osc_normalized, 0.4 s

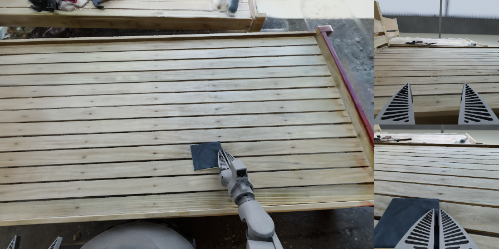R 635 -373 21, 77 13 -62, 16 -99 0, 8. L 341 243 161, 93 -3 -36, -3 -100 2, 119. Camera 477 -211 790, 36 -1 -93, -1 -100 1

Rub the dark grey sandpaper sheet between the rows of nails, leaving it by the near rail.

[0.090, -0.304, 0.000, 0.000, 0.000, 0.000, 1.00, 0.000, 0.000, 0.000, 0.000, 0.000, 0.000, -0.98]
